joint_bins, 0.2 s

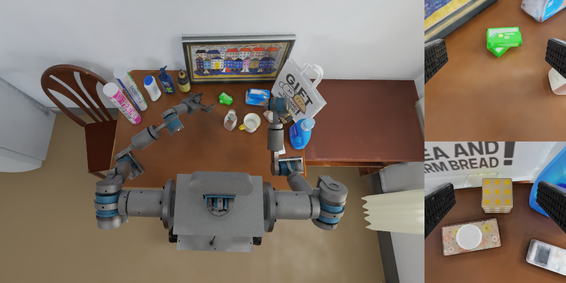R joints 133 -99 -91 -77 -38 102 53, 545 -400 144, 27 -50 -82, -88 -48 0, 79. L joints -114 -80 145 -104 -11 63 -20, 595 56 187, 55 -49 -67, -67 -74 -1, 91. Camera -37 13 1406, 30 1 -95, 2 -100 -1

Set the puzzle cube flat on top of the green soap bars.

128 128 128 128 128 128 128 219 130 134 124 111 124 139 129 255
